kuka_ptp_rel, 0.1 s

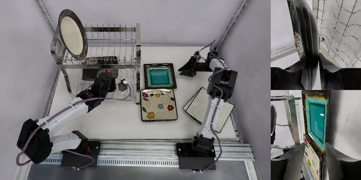R joints -14 139 106 -43 -66 6, 485 -270 74, 33 86 -40, 2 -43 -90, 41. L joints -35 66 43 -11 -25 67, 332 202 199, 84 -7 -53, -53 -7 -84, 17. Camera -176 8 968, 50 2 -87, 2 -100 0

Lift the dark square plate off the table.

R: PTP_REL {A1 0.15, A2 0.67, A3 -1.32, A4 2.92, A5 0.43, A6 0.58}
R: GRIP(40.5)
L: PTP_REL {A1 0.24, A2 1.21, A3 -0.76, A4 1.46, A5 0.29, A6 -0.23}
L: GRIP(0.0)
